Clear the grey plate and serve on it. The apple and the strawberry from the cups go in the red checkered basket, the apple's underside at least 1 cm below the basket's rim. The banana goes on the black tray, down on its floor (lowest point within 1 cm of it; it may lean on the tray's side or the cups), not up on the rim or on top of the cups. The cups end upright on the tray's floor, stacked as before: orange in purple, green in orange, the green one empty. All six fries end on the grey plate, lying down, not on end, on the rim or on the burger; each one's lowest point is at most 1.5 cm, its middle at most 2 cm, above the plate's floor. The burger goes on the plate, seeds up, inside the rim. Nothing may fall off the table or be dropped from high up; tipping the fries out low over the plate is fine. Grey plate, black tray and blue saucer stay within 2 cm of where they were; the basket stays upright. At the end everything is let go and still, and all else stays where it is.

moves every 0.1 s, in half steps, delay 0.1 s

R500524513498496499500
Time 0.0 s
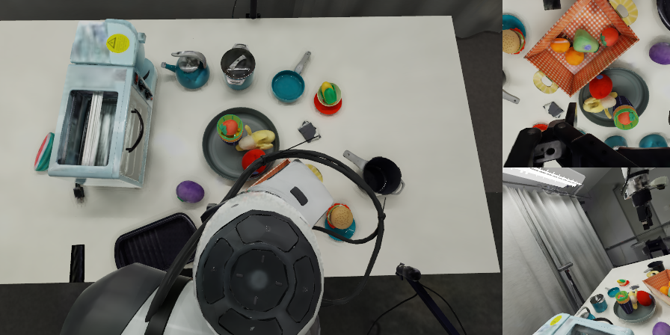C578 R503627259502599516400501508088e476565131

R501548527497490500500
R502586551496482499500
R502614569493478499500
R502634582493474499500
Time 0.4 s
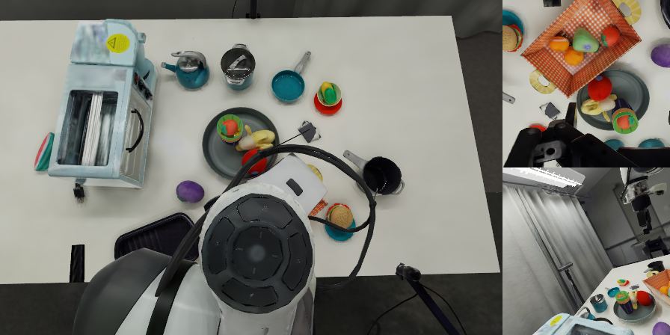C578 R503634262502599514400501503088e477564136

R504644589492472501500
R502644591492470501500
R501642592492470501500
R501638595492470501500
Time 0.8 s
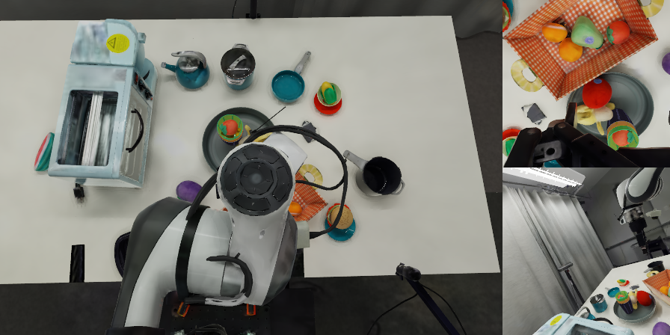C578 R503656273501600510401502490088e479562153

R502634598493470502500
R503634602493472502500
R505634603492472501500
R507634604492472501500
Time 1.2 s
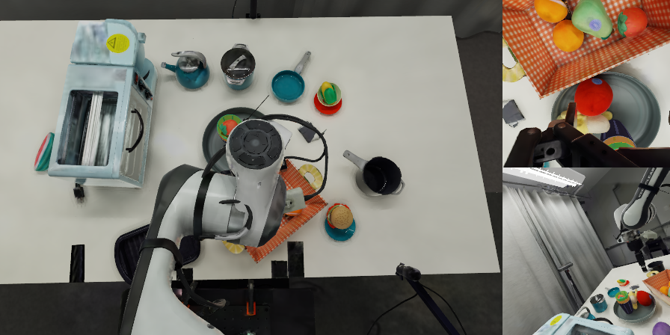C578 R503677284501600505403502475088e480564174

R505634606492472501500
R503616596494476501500
R502600588496478502500
R500560565499486502500
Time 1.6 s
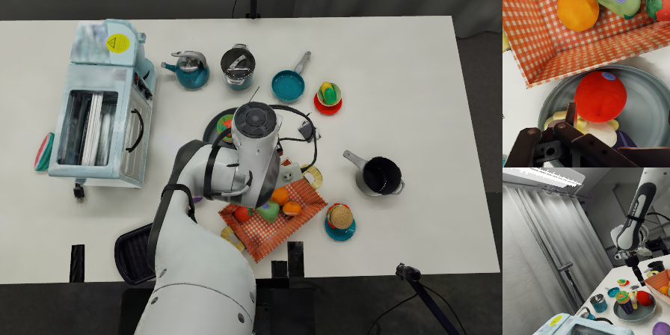C578 R503697295501600500407501463088e480571194

R500526544500492503500
R501502530503496503500
R499488520505498504500
R497486516505498504500
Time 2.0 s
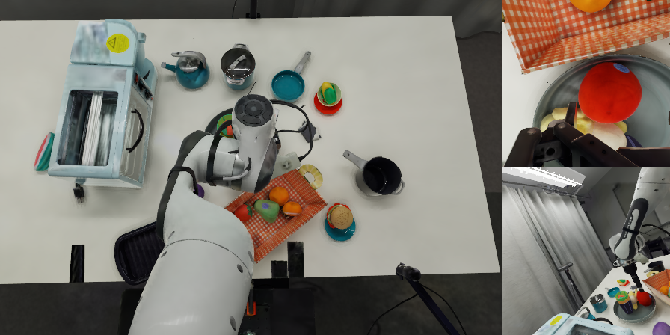C578 R504704301502600498409501459088e480577203

R498490512
R499492507
R500496503
hold
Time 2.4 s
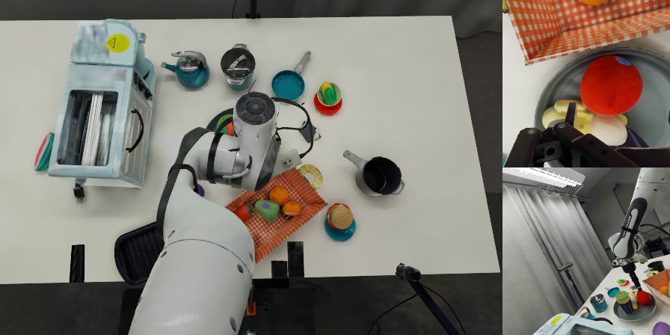C578 R504703302501600500409500458088e480577203

hold
hold
hold
hold
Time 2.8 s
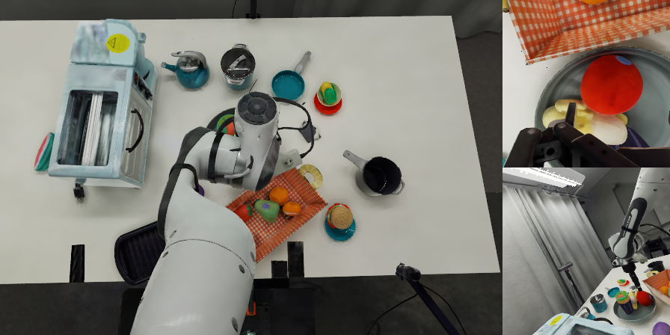C578 R504703302500600500409500458088e480577203

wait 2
R501528498
R504556498
R504588498
R504610498
R503604500
R502590501
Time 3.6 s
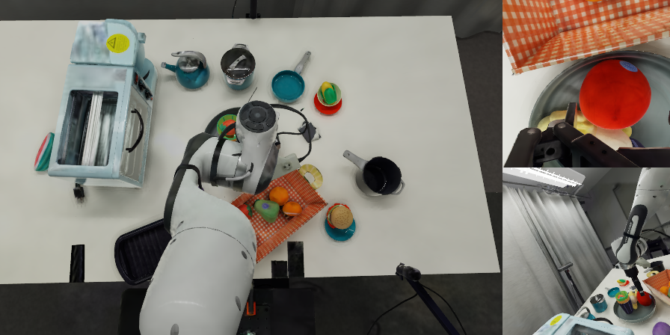C578 R504712302500600501409500458088e481580207

R502556504
R502530504
R502512507
R502504507
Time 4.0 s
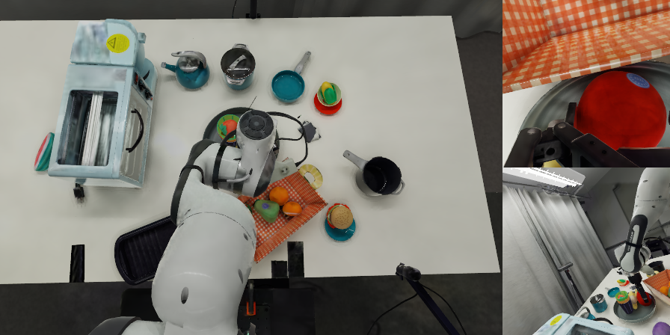C578 R504721301500600500409500458088e481583211

R502506507500500500460
R501506506500500500460
R501508506500500500460
R500508503500500500460
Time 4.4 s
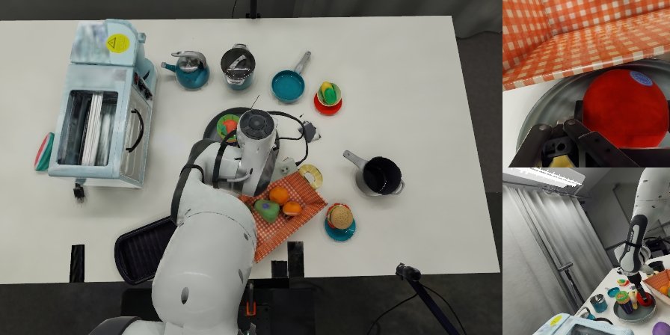C578 R504721302500600501409500458074e481584211

R502510501497500500460
R502508501498500499460
R501482496500500500460
R500454487
